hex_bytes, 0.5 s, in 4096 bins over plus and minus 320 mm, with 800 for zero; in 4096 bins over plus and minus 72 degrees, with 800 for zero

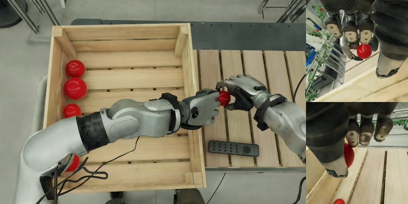R 199 574 188, -25 96 -11, 34 -1 -94, 33, tips -7 -81 135, -10 -130 139, 3 -89 86, 15 -87 85, 32 -94 83. L 114 532 153, -1 91 42, 100 2 0, 41, tips -2 75 135, -2 131 137, 9 87 86, 22 90 85, 38 96 78. Camera 986, 3 95 30, 100 -3 0

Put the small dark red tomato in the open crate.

800800800800800800BA280080080080080080080080080080080080080080080085D75681C8287D97A0858800800800800800800800800800800800800800800800
